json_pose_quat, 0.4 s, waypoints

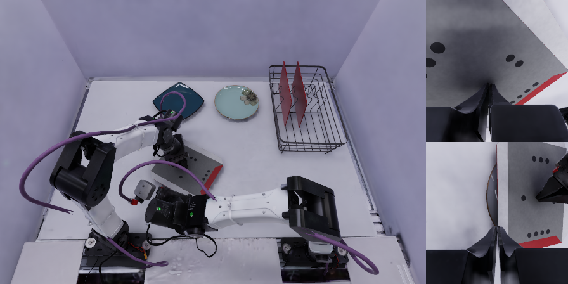R 131 136 93, 62 44 -65, 78 -42 45, 0. L 267 119 42, 13 -28 -95, 26 -92 30, 0. Camera -129 14 855, 52 1 -85, 3 -100 1
{"right": {"position": [0.131, 0.136, 0.093], "rotation": [0.005, 0.734, 0.537, 0.417], "gripper": 0.000}, "left": {"position": [0.267, 0.119, 0.042], "rotation": [0.149, 0.978, 0.138, 0.043], "gripper": 0.000}}

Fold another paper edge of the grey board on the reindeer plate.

{"right": {"position": [0.133, 0.126, 0.050], "rotation": [0.044, 0.756, 0.512, 0.406]}, "left": {"position": [0.254, 0.137, 0.022], "rotation": [0.098, 0.986, 0.133, 0.026]}}
